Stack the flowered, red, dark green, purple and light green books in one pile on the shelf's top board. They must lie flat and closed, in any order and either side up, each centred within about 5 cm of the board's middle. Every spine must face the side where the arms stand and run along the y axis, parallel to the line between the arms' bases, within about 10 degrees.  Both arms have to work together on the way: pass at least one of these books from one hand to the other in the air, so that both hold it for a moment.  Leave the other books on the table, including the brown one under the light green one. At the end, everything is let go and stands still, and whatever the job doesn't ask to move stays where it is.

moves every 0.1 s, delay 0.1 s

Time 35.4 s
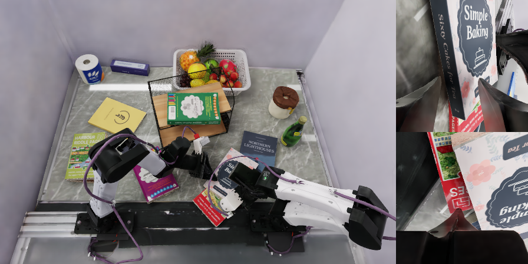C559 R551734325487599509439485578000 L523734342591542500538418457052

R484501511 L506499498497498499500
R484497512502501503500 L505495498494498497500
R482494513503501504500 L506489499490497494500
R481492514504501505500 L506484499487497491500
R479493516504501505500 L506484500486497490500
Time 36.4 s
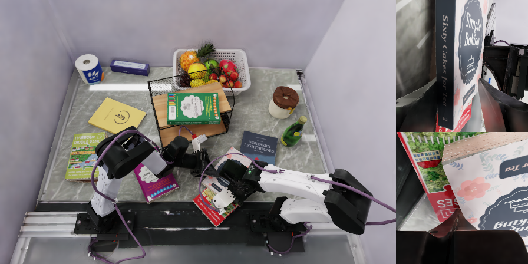C559 R548737328495600504438494578000 L524733343593536499535408479053

R471491522506501508500 L503492495500502496500
R475491520506501508500 L503491495501502496500
R486487512505501507500 L503491495501502496500
R496484505504501506500 L503491495501502496500
R496484505504501506500 L503491495501502496500
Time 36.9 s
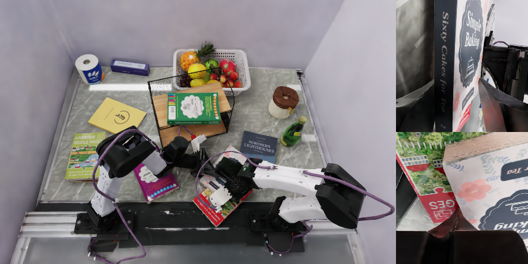C559 R546737329496600503438495578000 L524734343594535499534408481053

R500479502504501505500 L503492495502502496500
R504479499502501502500 L503494496502502497500
R506478498 L503495497
R505478499 L502497499
R501481501501501501500 L501498500
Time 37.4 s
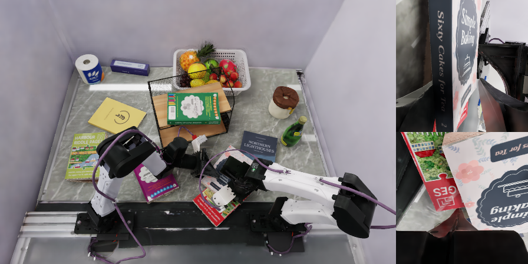C559 R547731328491599507438489578000 L525732342595532497531407480053

R499484503501501502500 L501499501
R496485505502501502500
R493485506503501503500 L501499501
R492485507503501504500
R492486508503501504500
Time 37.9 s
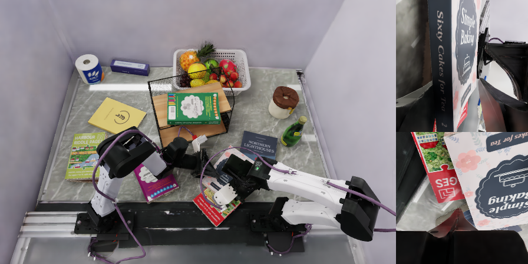C559 R547727328490599507439488578000 L525732342595532497531407480053

R493488507503501503500
R494490506502501503500
R495492505502501502500 L501499501
R496492505
R496492505 L501499502
R496492505502501502500 L500499502
